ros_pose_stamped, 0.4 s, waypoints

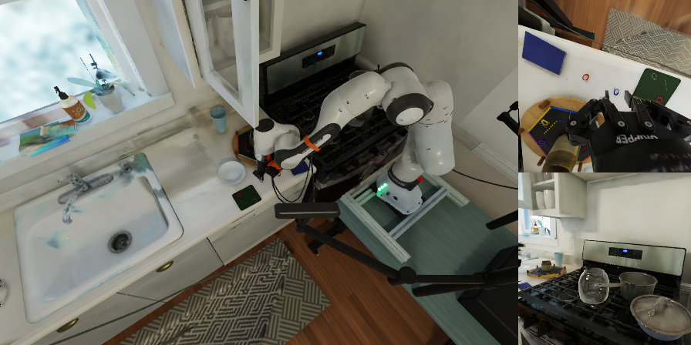R 520 -359 59, -1 3 -100, 96 27 0, 40. Camera 867 132 1056, -28 -44 -85, -84 54 0
pose: {position: {x: 0.5204, y: -0.3589, z: 0.0591}, orientation: {x: -0.604, y: -0.797, z: -0.009, w: 0.011}}
gripper: {position: 0.0404}

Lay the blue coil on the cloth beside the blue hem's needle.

pose: {position: {x: 0.5321, y: -0.3697, z: 0.0208}, orientation: {x: -0.589, y: -0.808, z: 0.000, w: 0.003}}
gripper: {position: 0.0398}
